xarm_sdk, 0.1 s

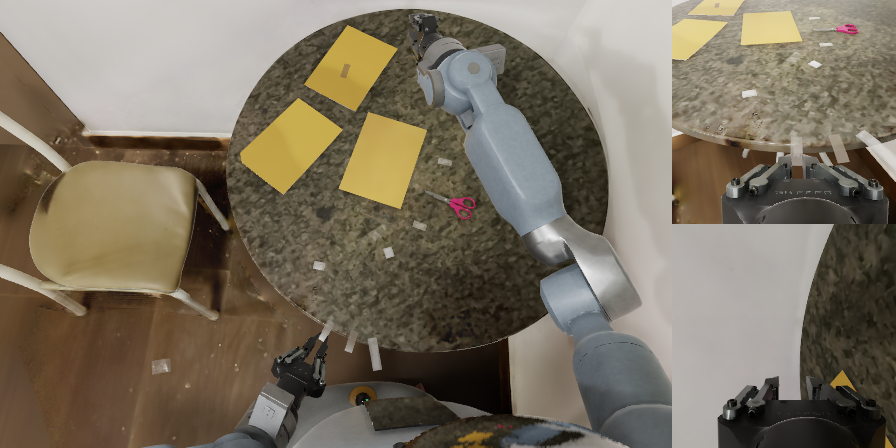R 821 -141 111, 86 11 -50, -50 -6 -86, 29. L 235 77 4, 66 -40 -64, -52 -85 0, 12. Camera 115 62 913, 34 -3 -94, -7 -100 0
right.set_servo_cartesian([821.4, -141.5, 111.0, -120.3, 0.1, -82.9])
right.set_gripper_position(240)
left.set_servo_cartesian([234.9, 76.9, 3.6, 179.6, -50.3, -31.2])
left.set_gripper_position(100)

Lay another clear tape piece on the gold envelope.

right.set_servo_cartesian([821.5, -141.6, 111.3, -120.3, 0.1, -83.0])
right.set_gripper_position(249)
left.set_servo_cartesian([234.9, 76.8, 9.6, 179.7, -50.3, -31.3])
left.set_gripper_position(29)
